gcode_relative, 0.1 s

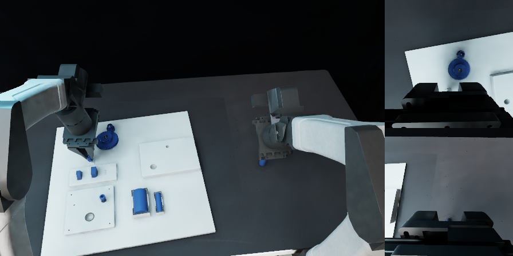R 330 -256 37, 56 -1 -83, -2 -100 -1, 13. L 399 193 36, 25 -3 -97, -14 -99 0, 10. Camera -115 0 707, 64 -10 -76, -15 -99 0

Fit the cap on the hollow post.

T1 G91 G1 X-0.5 Y0.8 Z9.1 A0.0 B0.0 C0.0 S0.0
T2 G91 G1 X0.3 Y0.0 Z2.9 A0.0 B0.0 C0.0 S26.2
